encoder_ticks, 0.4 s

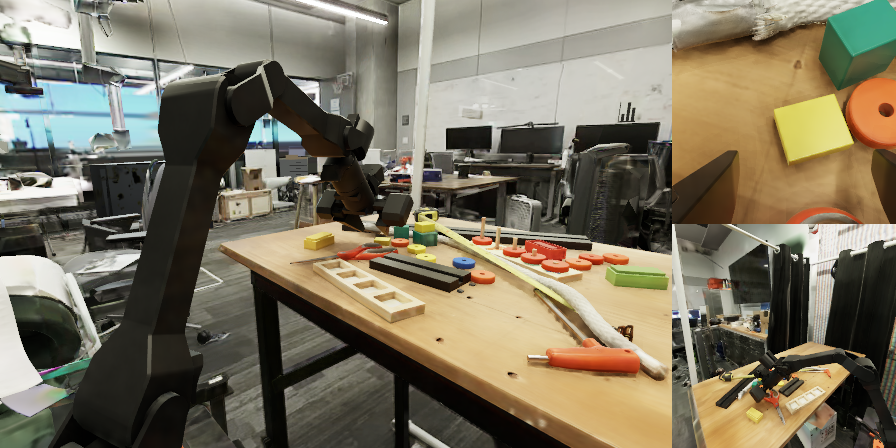R joints 25 116 96 -28 5 5, 500 217 39, 64 20 -74, 31 -95 1, 52. Camera -13 -295 210, 61 76 -22, 77 -63 -2
2331,3363,3139,1724,2100,2103,52

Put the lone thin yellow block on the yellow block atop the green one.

2329,3384,3135,1745,2099,2103,53
